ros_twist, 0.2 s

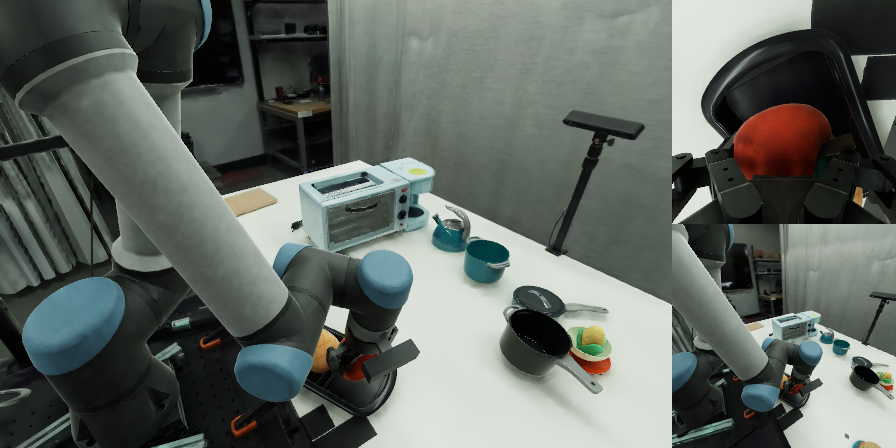R 382 -109 67, 3 30 -95, -100 8 -1, 67. Camera 138 -467 628, 44 75 -50, 85 -53 -5

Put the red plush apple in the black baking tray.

twist: {linear: {x: 0.000, y: -0.002, z: -0.050}, angular: {x: 0.00, y: 0.00, z: 0.00}}
gripper: {position: 0.027}
